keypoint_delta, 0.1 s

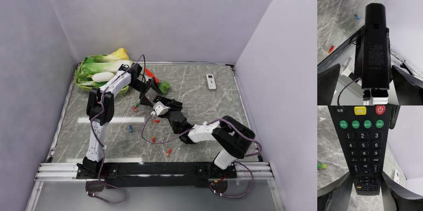R 84 822 520, -32 15 93, 53 -79 31, 48. L 8 798 533, 85 48 -23, 53 -77 35, 90. Camera 953, 2 85 52, 100 -2 0

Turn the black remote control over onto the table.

R500500500524464514476535486 L509489488503496506499507509
